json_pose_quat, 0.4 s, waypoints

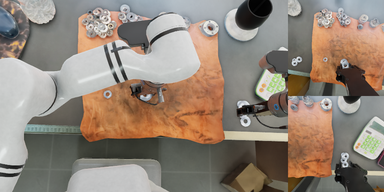R 240 -364 34, 0 0 -100, -1 -100 0, 41. L 294 -76 41, 0 0 -100, 17 -99 0, 36. Camera 150 -1 698, 20 -10 -97, -2 -99 10
{"right": {"position": [0.240, -0.364, 0.034], "rotation": [0.002, 1.000, -0.004, 0.001], "gripper": 0.041}, "left": {"position": [0.294, -0.076, 0.041], "rotation": [0.001, -0.997, -0.083, 0.000], "gripper": 0.036}}

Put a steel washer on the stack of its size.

{"right": {"position": [0.245, -0.362, 0.014], "rotation": [0.000, 1.000, -0.002, 0.000], "gripper": 0.040}, "left": {"position": [0.298, -0.075, 0.021], "rotation": [-0.001, -0.997, -0.080, 0.002], "gripper": 0.031}}
